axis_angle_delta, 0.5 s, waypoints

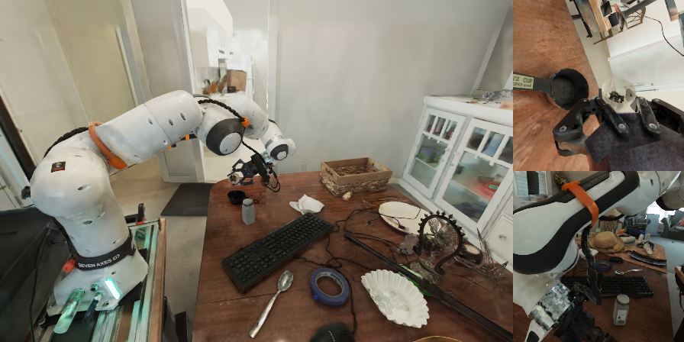R 409 397 110, -87 16 -47, -37 43 83, 49. Camera 238 -499 609, 28 85 -45, 95 -32 -1

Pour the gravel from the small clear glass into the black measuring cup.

position: -0.1 1.2 -1.1; rotation: 0.71 0.50 0.49 3.6; gripper: 0.9
